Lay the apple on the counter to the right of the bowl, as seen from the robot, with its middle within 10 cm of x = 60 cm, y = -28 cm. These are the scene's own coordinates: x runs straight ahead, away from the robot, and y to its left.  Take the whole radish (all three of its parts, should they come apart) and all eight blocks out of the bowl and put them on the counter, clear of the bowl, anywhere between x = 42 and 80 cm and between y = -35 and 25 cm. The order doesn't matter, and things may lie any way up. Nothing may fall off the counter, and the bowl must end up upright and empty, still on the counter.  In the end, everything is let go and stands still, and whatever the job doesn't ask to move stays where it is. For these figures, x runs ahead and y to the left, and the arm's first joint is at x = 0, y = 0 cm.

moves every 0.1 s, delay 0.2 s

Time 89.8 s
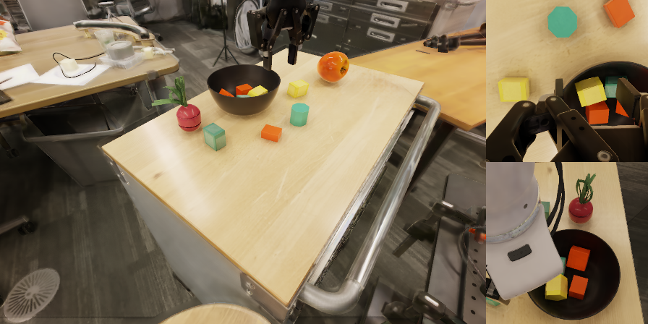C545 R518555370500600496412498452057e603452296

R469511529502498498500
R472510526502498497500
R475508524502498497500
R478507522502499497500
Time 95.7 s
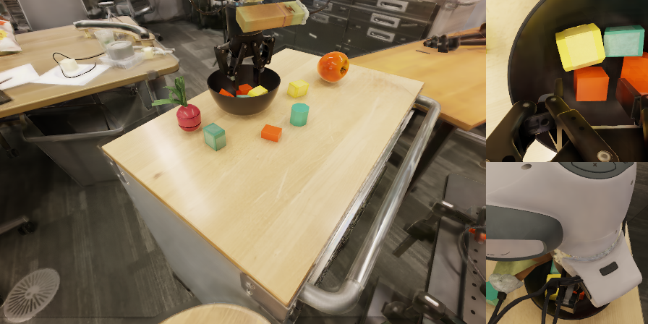C545 R502573384501600499414500449057e587469309

R495507504
R495506504
R495505504
R495505504
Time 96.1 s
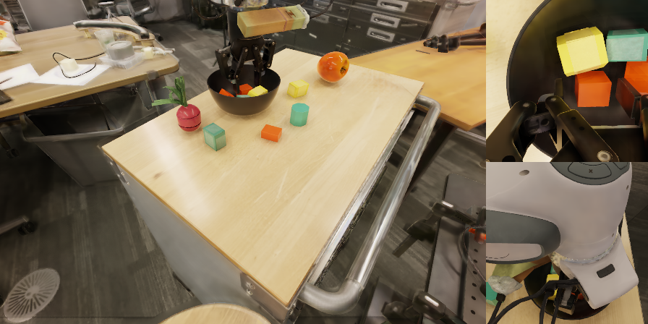C545 R502574383501600499414500449057e587469309

R495505504
R496504503501501501460
R496502503501501501460
R497500502500500500460
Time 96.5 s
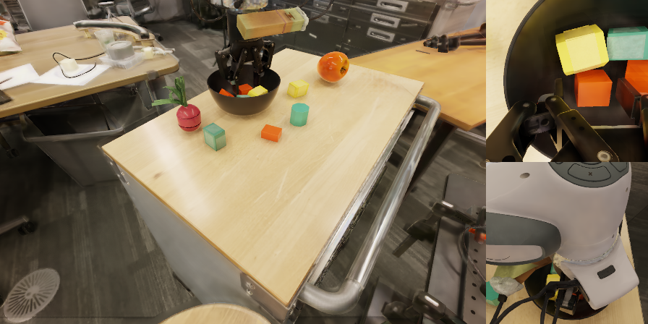C545 R502575384500600499414500449056e587469309

R498499501500500500460
R499498501500500500466
R499499500500500500468
R500499499500500500468
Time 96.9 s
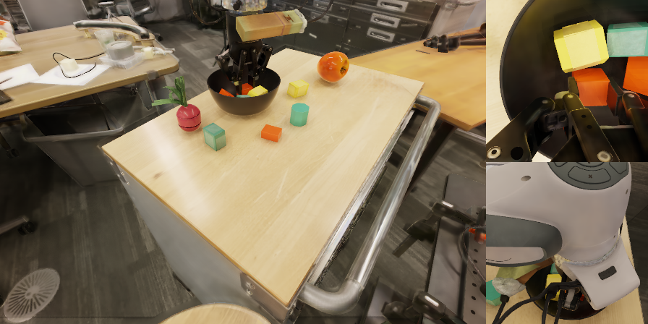C545 R501576384500600500414500449033e586470310

R500500499500500499468
hold
hold
hold
R502499500
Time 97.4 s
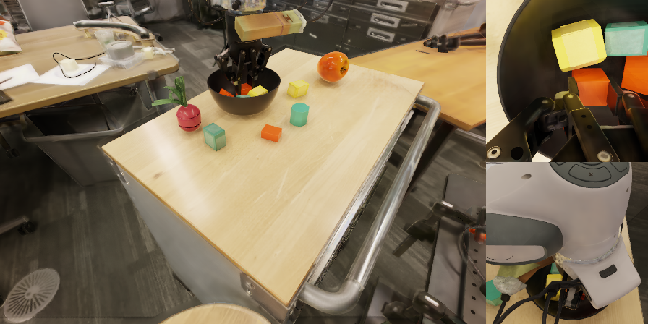C545 R500576384500600500414500450033e586470310

R502499500
R502499500
R502499501
hold
hold
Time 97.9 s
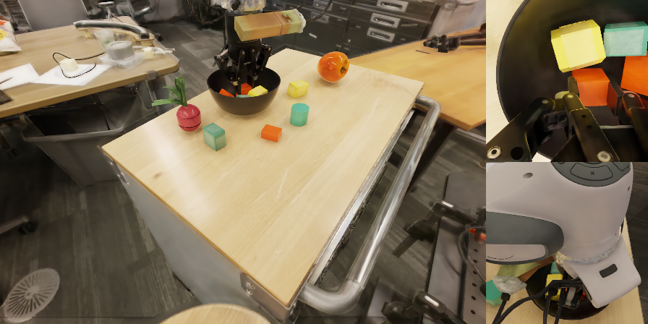C545 R501576384500600500414500450033e586470310

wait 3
R499489503500498501490
R497478505500496501490
R504463505500488501490
R512451504499481501490
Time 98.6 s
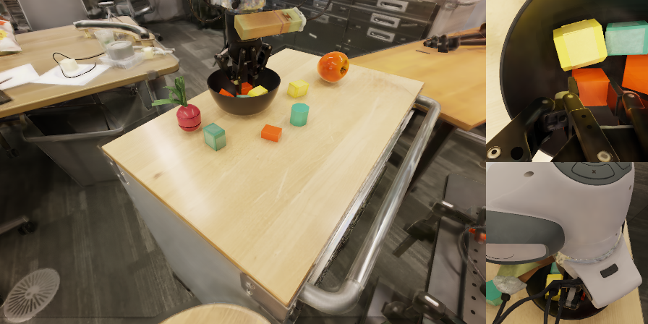C545 R501575385500600500414501449033e586470310

R526452497499477501490
R537457491499476501490
R538468487499478501490
R544479480499478501490
